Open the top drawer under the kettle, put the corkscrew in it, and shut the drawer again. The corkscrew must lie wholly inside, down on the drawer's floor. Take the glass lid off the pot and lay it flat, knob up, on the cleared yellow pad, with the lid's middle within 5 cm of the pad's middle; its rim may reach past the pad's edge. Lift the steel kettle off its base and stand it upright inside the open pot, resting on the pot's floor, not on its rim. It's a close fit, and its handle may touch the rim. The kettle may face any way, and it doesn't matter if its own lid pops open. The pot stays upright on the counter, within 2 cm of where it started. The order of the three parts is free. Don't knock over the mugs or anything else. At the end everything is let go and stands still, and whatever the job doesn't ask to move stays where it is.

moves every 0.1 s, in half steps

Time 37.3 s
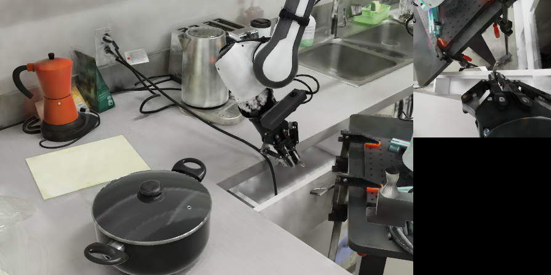C530 R557683531554583485429536439016e586527545

R480550499504498497490
R477546502
R477544502503498499490
R478540500
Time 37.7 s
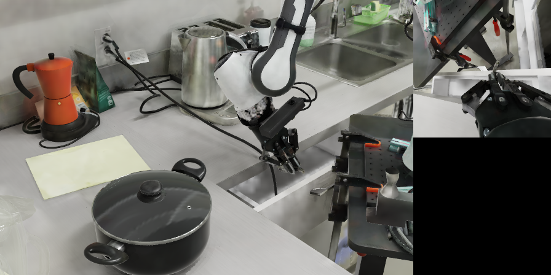C530 R558687531556582485430537440016e583531546

R478538500503498499490
R478536500
R480534499
R480534499504496500490
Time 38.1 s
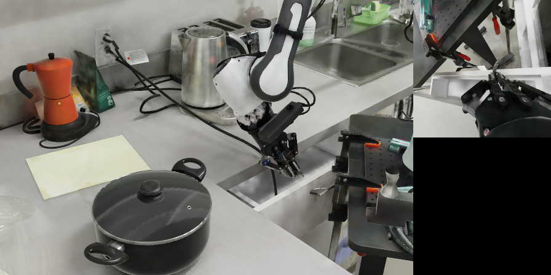C530 R558691532557581485430539440016e581534547

R480530499
R479524498
R478518496
R477516498
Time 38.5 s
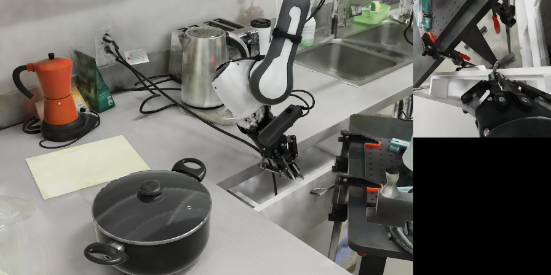C530 R558693532558581486430540440016e580536547

R479514498
R482512496
R487510494
R494504495
